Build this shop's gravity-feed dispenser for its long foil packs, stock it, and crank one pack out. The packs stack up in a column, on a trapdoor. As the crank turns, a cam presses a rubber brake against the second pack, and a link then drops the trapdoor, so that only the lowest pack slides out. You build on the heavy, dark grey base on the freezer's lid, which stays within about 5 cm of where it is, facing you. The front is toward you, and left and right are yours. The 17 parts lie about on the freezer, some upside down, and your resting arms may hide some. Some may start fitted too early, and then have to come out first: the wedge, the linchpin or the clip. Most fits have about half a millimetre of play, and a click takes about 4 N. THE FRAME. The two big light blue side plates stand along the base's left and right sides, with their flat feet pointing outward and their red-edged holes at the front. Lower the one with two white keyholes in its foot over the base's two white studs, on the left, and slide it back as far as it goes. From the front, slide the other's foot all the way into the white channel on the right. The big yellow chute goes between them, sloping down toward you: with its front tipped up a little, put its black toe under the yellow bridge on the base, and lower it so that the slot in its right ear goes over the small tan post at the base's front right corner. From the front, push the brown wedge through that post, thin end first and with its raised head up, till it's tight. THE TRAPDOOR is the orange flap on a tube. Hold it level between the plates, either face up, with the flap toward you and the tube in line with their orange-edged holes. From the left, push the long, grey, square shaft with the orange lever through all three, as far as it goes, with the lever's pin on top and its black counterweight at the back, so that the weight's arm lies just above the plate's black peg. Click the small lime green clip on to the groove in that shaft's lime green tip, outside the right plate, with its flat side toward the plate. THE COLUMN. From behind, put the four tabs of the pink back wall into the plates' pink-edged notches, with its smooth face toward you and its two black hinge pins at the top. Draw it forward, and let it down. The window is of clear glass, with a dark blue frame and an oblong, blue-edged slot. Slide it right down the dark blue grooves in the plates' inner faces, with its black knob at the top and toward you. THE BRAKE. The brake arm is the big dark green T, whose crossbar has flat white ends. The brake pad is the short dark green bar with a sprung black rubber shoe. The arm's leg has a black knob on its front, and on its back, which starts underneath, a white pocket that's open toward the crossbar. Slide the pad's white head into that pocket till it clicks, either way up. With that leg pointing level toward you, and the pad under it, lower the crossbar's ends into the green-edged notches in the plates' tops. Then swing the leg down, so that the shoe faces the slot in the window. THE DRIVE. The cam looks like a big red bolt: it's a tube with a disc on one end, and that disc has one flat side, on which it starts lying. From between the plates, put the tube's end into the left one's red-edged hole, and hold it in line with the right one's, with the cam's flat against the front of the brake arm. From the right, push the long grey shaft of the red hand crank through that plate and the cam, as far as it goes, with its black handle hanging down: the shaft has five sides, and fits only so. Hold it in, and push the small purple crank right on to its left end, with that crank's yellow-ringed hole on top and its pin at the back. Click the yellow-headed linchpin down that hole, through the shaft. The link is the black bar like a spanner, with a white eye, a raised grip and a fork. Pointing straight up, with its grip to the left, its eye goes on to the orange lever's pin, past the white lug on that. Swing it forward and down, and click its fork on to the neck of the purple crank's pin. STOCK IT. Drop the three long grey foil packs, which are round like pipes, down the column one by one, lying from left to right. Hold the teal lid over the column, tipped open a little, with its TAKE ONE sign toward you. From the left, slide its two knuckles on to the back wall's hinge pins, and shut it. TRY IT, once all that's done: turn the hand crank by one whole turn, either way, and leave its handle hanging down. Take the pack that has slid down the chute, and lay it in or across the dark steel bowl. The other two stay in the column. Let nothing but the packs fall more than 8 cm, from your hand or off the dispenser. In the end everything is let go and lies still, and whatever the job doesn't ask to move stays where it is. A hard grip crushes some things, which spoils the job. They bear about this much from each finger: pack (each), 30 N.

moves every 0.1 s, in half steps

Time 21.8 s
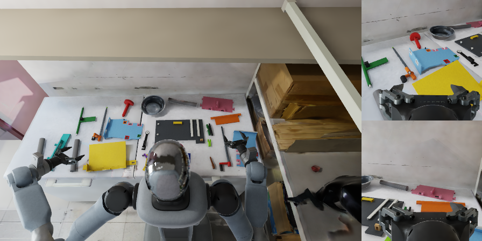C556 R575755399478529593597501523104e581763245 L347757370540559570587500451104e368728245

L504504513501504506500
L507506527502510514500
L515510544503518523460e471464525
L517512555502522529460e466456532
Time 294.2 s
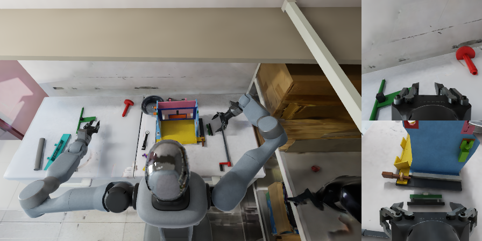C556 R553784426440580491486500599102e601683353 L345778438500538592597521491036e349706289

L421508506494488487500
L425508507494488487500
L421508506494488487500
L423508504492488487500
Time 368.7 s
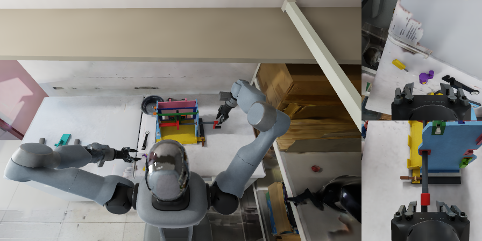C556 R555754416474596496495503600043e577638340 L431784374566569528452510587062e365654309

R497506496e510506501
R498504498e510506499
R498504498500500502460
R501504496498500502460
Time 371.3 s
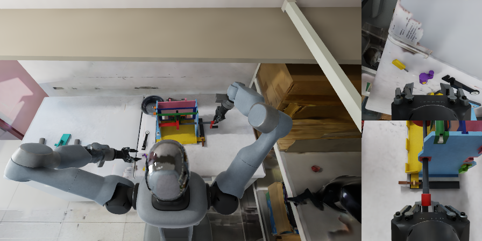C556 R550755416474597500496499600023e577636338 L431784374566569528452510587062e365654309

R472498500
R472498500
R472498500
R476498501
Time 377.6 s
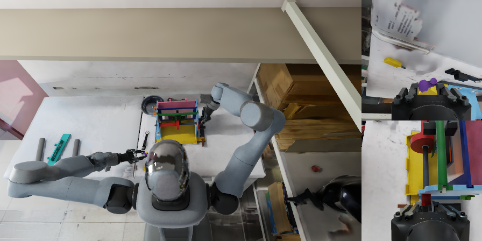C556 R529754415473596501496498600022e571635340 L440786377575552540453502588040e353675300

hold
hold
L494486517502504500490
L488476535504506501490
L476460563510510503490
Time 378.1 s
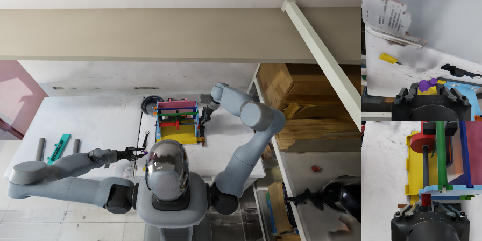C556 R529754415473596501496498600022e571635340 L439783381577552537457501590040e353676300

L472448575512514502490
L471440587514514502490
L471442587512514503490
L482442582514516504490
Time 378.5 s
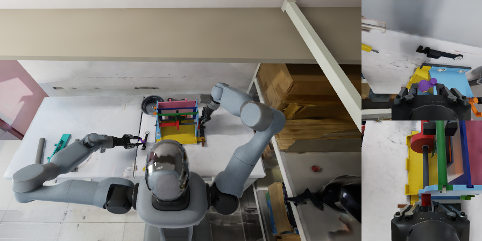C556 R529754415473596501496498600022e571635340 L435771396581551530469493595040e351685300

L487464555510508501490e494540513
L491462553508510501490e510474552
L511452556511522505490
L528442564517526506490
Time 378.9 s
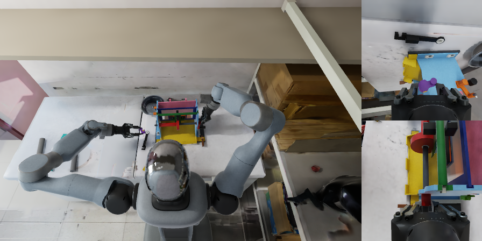C556 R529754415473596501496498600022e571635340 L437760407583549524481484597040e353683310

L547456546515526506490
L560458536517524506490
L542478517510514503490
L519494508
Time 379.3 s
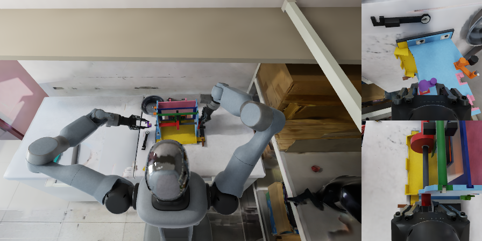C556 R529754415473596501496498600022e571635340 L447754413585550517496475597040e359675323

L506504503
L510500503e496510499
L512498502e496512499
L510498501
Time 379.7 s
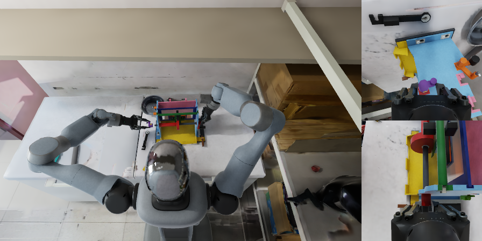C556 R529754415473596501496498600022e571635340 L449754413585550517495475597040e359676324

L504500501
hold
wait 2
L504500501
L508502501
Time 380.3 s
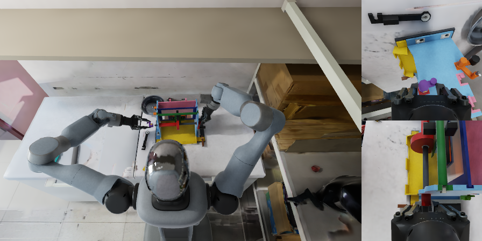C556 R529754415473596501496498600022e571635340 L450754413585550517495475597040e359676324

L512502500
L512502500
L512500500
L512500500
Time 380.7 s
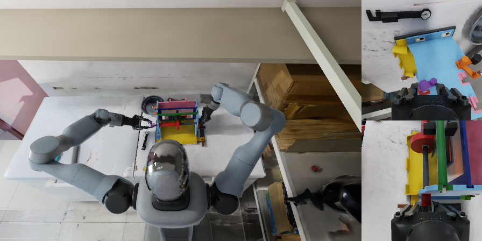C556 R529754415473596501496498600022e571635340 L452754413585550517495475597040e359675325

L514500500e498508502
L514500500e498508502
L512500500
L512500500
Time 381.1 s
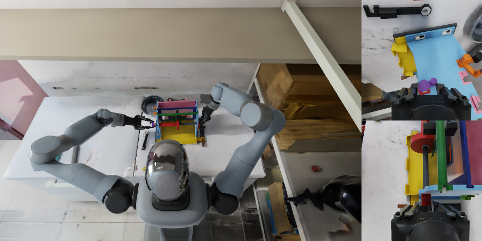C556 R529754415473596501496498600022e571635340 L455754414585550517495475597040e359676326

L510500499
L508500499
L506500499
L508500499
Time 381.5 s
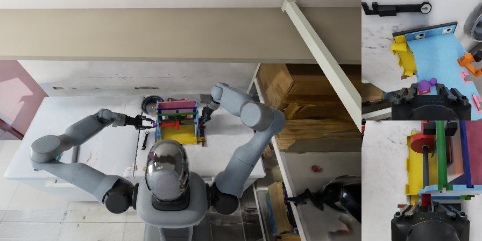C556 R529754415473596501496498600022e571635340 L456754414585550518495475597040e360676326

L508500499
L508500499
L504500501
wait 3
L502500498500500498514
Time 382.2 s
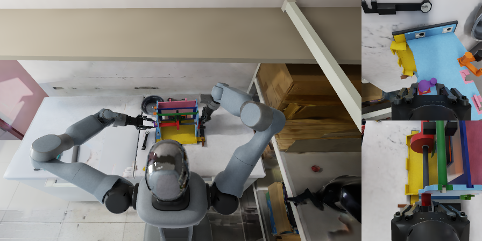C556 R529754415473596501496498600022e571635340 L457754414585550517495475597040e360676327

L502500498500500498512
L502500498500500500510
hold
hold
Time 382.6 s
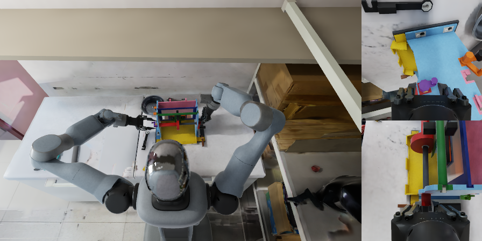C556 R529754415473596501496498600022e571635340 L458755413585550517495475597050e360676327

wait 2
L490494501
L480490499
L466482498
L456480494
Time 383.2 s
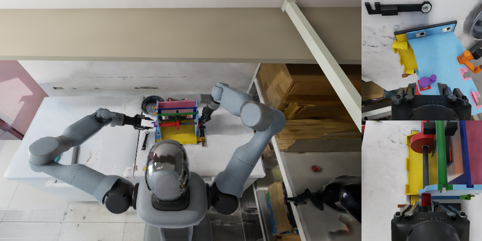C556 R529754415473596501496498600022e571635340 L454751412585550517496475597050e359676324

L454478496
L456478496
L474486499
L490496503
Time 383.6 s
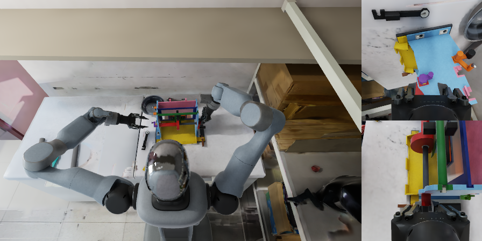C556 R529754415473596501496498600022e571635340 L447747412585550518495474597050e356678318

L496502499
L496504499
L496504499
L498504500
L498502500
hold
L497502494495494495500
L495504489487490490500
L496508481480488483487
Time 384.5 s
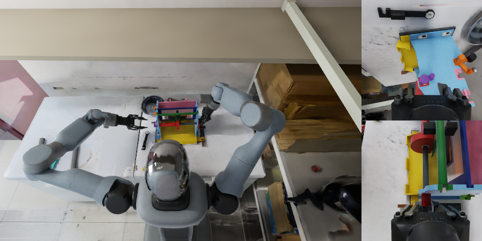C556 R529754415473596501496498600022e571635340 L446748411587546519489481598049e355680316

L497508477476486481487
L495516475474484481491
L499512476474484479500
L501514474472484478500
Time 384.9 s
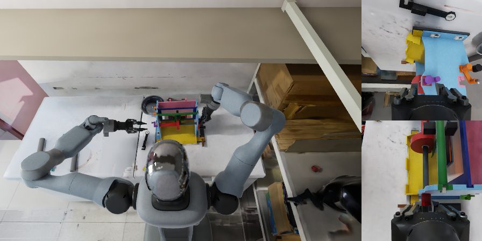C556 R529754415473596501496498600022e571635340 L445750407590537522475502597039e352686311

L503514474472484478500
L505512476474484479500
L505512478474484479500
L505512478472486478500
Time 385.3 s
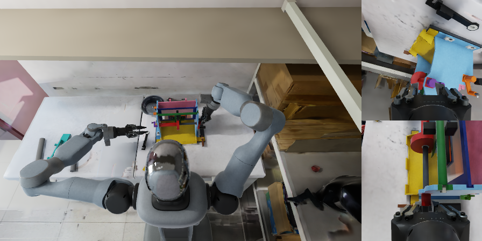C556 R529754415473596501496498600022e571635340 L445752403592527527466525591039e350693304

L505512478472486478500
L507512479472484478500
L507512477472484478500
L507512477472486478500
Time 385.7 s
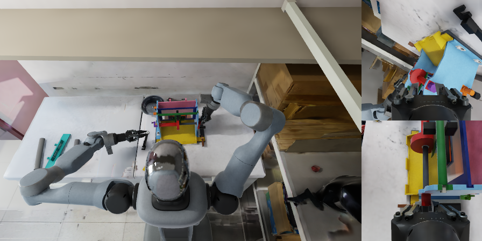C556 R529754415473596501496498600022e571635340 L445755399592518534462549579039e349700297

L506510481472486478500
L507510479472486478500
L507510479474486479500
L507510479472486478500
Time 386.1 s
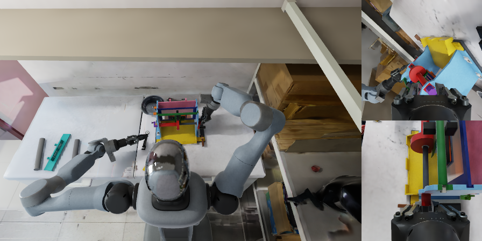C556 R529754415473596501496498600022e571635340 L445758395590511541463569562039e349708288

L505508478472488478500
L505506478474488479500
L504506480474486479500
L503506478472486478500
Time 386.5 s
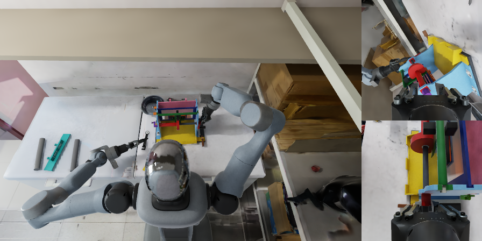C556 R529754415473596501496498600022e571635340 L445760391587506549470585543039e351716278

L503506478472488478500
L503506480474488479500
L503508480474488479500
L501508478472488478500
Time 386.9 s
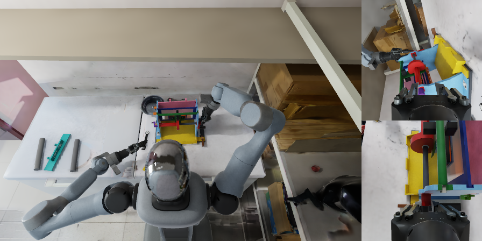C556 R529754415473596501496498600022e571635340 L445762387583503556482596522039e354719269

L501508478472488478500
L501508478474488479500
L501508476473488476500
L501508476473488476500
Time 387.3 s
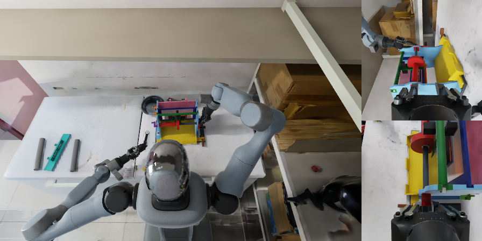C556 R529754415473596501496498600022e571635340 L444764383577501564498600500039e357720261

L501508476474488479500
L499508476474488479500
L499510476473488476500
L499510474473488476500e507476479
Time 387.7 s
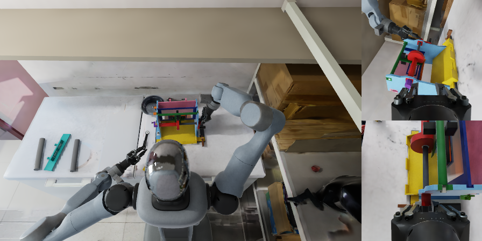C556 R529754415473596501496498600022e571635340 L443767378571502571516597481039e359718254

L499510474475490477500e504474480
L497512473475490477500
L497514473475488477500
L498514471473488476500
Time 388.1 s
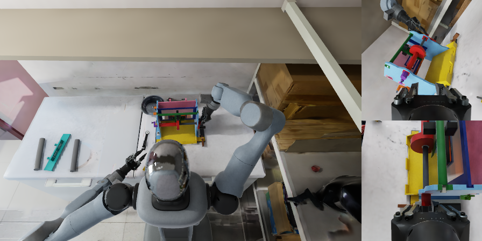C556 R529754415473596501496498600022e571635340 L441770373564504576535587466039e361714249

L498514469473488476500
L498514469475488477500
L498514469475490475500e501470494
L498516468475490475500e498470500
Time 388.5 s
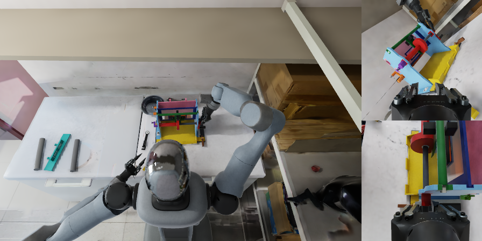C556 R529754415473596501496498600022e571635340 L440774367558508581553572455039e363708246

L498520468475488475500
L498520468475488475500
L496520467475488475500
L494522465475488475500
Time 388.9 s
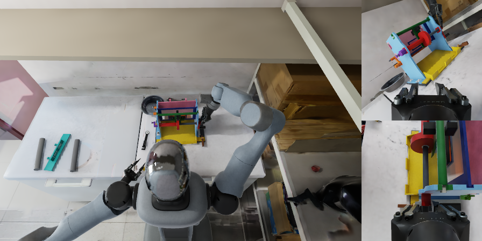C556 R529754415473596501496498600022e571635340 L438778361552513584569551449039e363703245

L495524463475488475500
L495528463475488475500
L493530461475488475500
L493530461477490477500
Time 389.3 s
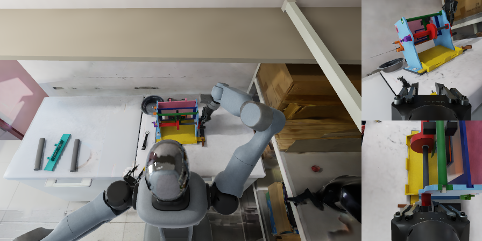C556 R529754415473596501496498600022e571635340 L436784353547519586582527450039e364699244

L494528467480492481500e512492481
L495522473484492484500e519498474
L492516481490492487500
L496512483491496491500
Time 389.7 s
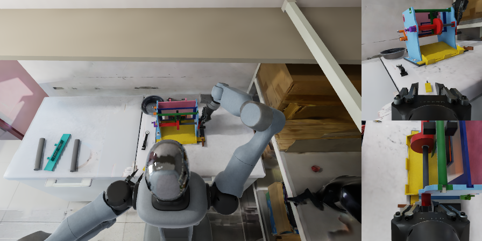C556 R529754415473596501496498600022e571635340 L435788348544523587587513452039e366698242

L496512485493496493500e515498480
L500508488495498493500e522502471
L495508491495496493500
L497506492495496495500
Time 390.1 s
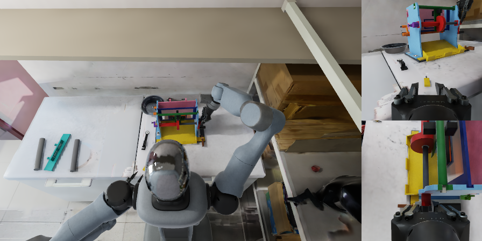C556 R529754415473596501496498600022e571635340 L434790346543525587589507454039e368698238

L499506490495498495500e519502476
L499506492497498496500e526504469
L496502499
hold
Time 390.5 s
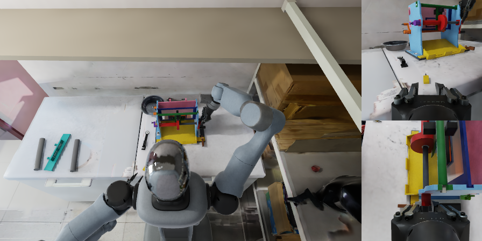C556 R529754415473596501496498600022e571635340 L434791344542526587589504455039e371699235

hold
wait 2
L513508526498498498500
L524514551
L523502541
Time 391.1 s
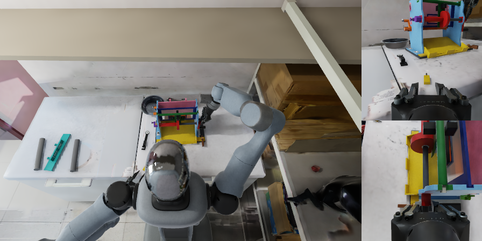C556 R529754415473596501496498600022e571635340 L436793350542527587590503456039e370704236

L518500533e514542486
L518508535e518548484
L509500525
L506498513
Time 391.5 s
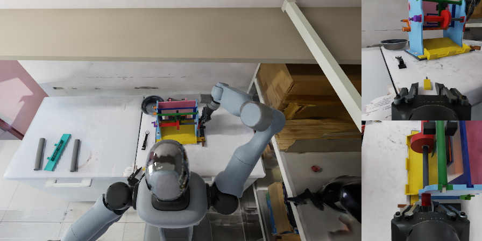C556 R529754415473596501496498600022e571635340 L439794355542526587590503456039e372711234

L507502511
L505500509
L502498502e507506493
L502500500500500500462e507504493
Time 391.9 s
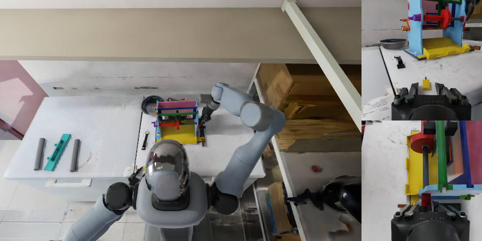C556 R529754415473596501496498600022e571635340 L440795356542526587590502456033e372713234

L500498502500500500462
L500498502502500500475
L500498502500500500486
L500500502500500500486
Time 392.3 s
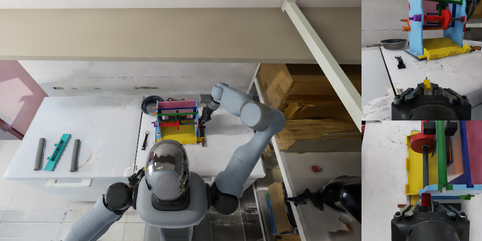C556 R529754415473596501496498600022e571635340 L439794356542526587590502456016e373713234

L500500500500500500486
L500496500
L500492500
L500480500
L500470500
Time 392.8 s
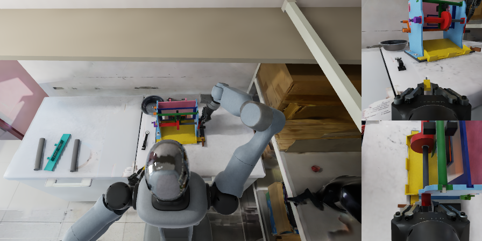C556 R529754415473596501496498600022e571635340 L439792356542526587590502456016e373711233

L502466500e512476485
L502468500e514478482
L500480502
L500492500
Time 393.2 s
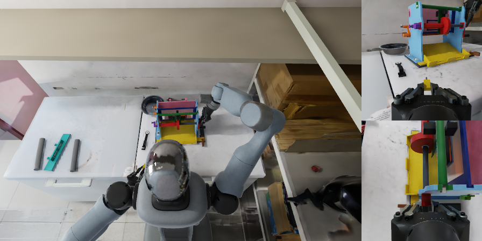C556 R529754415473596501496498600022e571635340 L440787356542526587590502456016e374707231

hold
hold
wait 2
L503496508505504505490
L504492517509510509490
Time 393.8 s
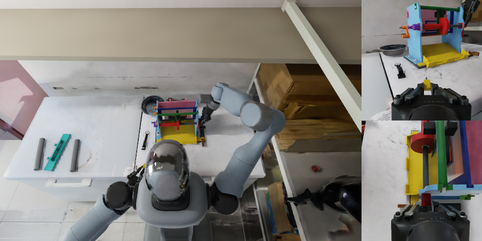C556 R529754415473596501496498600022e571635340 L440786357543525587589505454016e374708232

L505488527516516514490
L506486531522520519490
L506484535522522521490
L506482535522522521490
